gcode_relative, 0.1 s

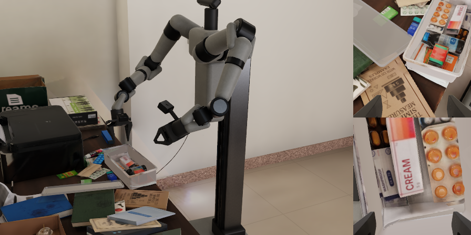R 461 35 108, -1 42 -91, 100 5 1, 58. L 388 400 250, 46 -67 -58, -82 -57 0, 49. Base. Camera 788 1720 832, -31 -89 -34, -94 33 0

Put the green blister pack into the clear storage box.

T1 G91 G1 X-0.1 Y-9.1 Z0.4 A0.5 B0.0 C-4.0 S59.8
T2 G91 G1 X0.0 Y0.0 Z0.0 A0.0 B0.0 C0.0 S49.6
